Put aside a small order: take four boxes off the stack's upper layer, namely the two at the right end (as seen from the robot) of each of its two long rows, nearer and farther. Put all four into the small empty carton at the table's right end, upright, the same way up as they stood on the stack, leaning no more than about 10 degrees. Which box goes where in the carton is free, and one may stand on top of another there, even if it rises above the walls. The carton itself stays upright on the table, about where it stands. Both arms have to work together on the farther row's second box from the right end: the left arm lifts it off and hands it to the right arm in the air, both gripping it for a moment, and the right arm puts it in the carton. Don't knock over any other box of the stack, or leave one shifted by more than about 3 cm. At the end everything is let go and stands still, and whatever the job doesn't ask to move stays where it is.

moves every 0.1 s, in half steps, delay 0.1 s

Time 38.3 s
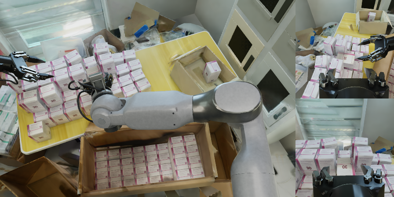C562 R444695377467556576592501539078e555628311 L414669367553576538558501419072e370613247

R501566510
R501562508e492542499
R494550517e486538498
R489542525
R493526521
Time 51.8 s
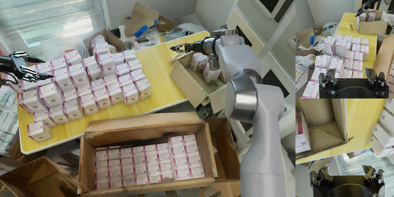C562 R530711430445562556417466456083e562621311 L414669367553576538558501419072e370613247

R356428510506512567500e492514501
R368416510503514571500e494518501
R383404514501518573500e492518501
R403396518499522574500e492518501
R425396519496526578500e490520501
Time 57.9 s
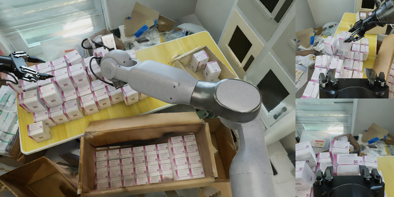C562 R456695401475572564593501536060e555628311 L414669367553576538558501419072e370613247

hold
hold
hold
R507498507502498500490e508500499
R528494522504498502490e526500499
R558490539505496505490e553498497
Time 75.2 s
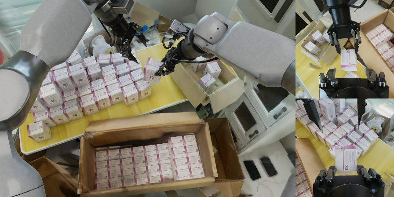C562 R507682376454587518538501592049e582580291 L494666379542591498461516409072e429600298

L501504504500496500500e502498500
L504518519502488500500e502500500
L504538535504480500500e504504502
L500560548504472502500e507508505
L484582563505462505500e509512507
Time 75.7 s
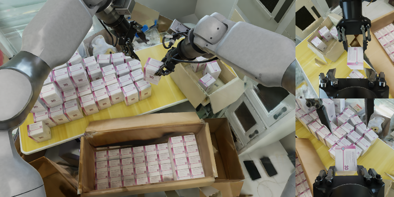C562 R507682376454587518538501592049e582580291 L495670386542590506472520406072e429600298

L464598576509454509500e507512507
L435608581512450516500e509514507
L410612577516450520500e509514507
L380610570517450526500e509514507
L354602558516452532500e511516507
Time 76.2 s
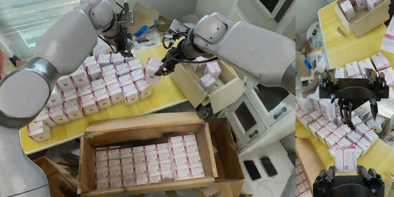C562 R507682376454587518538501592049e582580291 L480693409523591535512533406072e432603300

L343586545516456534500e511516507
L339568530518462536500e509514507
L349550515516468536500e507512505
L372536504510474533500e509512505
L404522498507482525500e507510505
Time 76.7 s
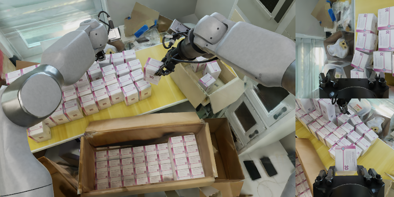C562 R507682376454587518538501592049e582580291 L440708420480584551531555422072e434606301

L444512497504490515500e504504502
L474508495501496506500e500502500
L497508496
L501508494
L499506496
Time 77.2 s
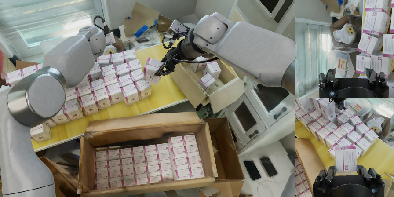C562 R507682376454587518538501592049e582580291 L430710420469579552530560426072e435607302

L499506496
L499506496
L500504496
L498504498
hold
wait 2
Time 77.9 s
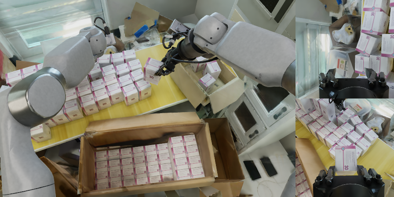C562 R507682376454587518538501592049e582581291 L430710420469580552530560426072e435607302

hold
R509504511500502502490e501508504
R535514543500510502490e506524513
R577532580500520504490e513544524
R618548607500528502490e519562529
R647560613500532500490e522574531
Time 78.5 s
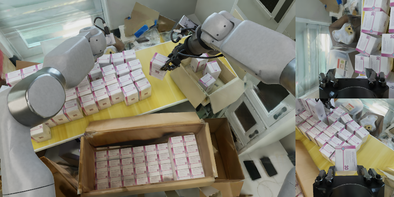C562 R516687386454586522546502589049e584587294 L430710420469580552530560426072e435607302

R660564605502532498490e523576527
R658564586502530496490e522570521
R633552561500524496490e516558514
R588530535500514496490e509536507
R540510515502506498490e504512502
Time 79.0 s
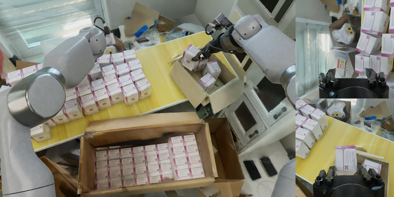C562 R550701407462587532566502575049e588603300 L430710420469580552530560426072e435607302

R510502503
hold
hold
hold
R502510500
R504522500
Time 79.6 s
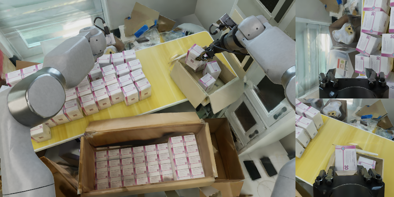C562 R553702408463587533567501574049e589605300 L430710420469580552530560426072e435607302

R502550498
R502566500
R500568498
R500566502
R500566504
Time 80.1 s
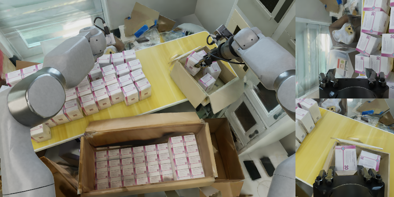C562 R554716408463587533567501574049e588612302 L430710420469580552530560426072e435607302

R500564500
R500550500
R500542502
R498528504
R498520502
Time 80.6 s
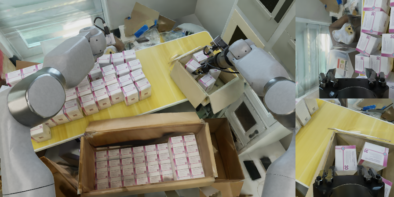C562 R554729408463587533567501574049e586621305 L430710420469580552530560426072e435607302

R500508502500500500514
R500508500500500500511
R500508498498500498508
R500504498
hold
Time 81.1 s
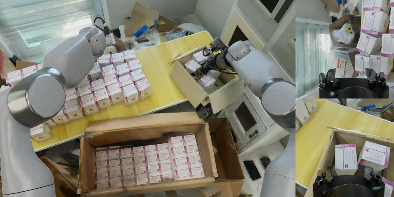C562 R554731408463587533568501574059e586622305 L430710420469580552530560426072e435607302

hold
hold
R500462498
R500422500
R500420504502500502525
R500450498500500500525
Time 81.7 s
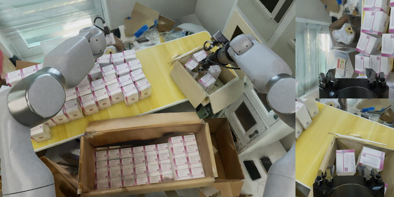C562 R553721409463587533568500574063e586617304 L430710420469580552530560426072e435607302

R499486492498498500517
R496494498
hold
hold
hold
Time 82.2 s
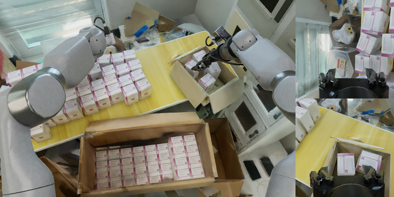C562 R553717408463587533567501574084e588612302 L430710420469580552530560426072e435607302

R503492494e507488495
R505466478e523460481
R507434459500502500500e539428461
R502416438e549410444
R489418424e550414436
R481434423e542430441
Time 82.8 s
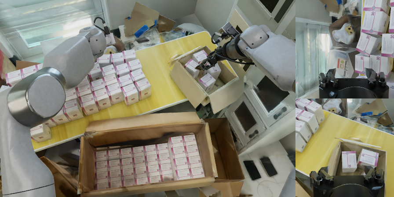C562 R555703399463587534568500573084e595600295 L430710420469580552530560426072e435607302

R483460443e527456459
R489488472e512484481
R497500492
hold
hold
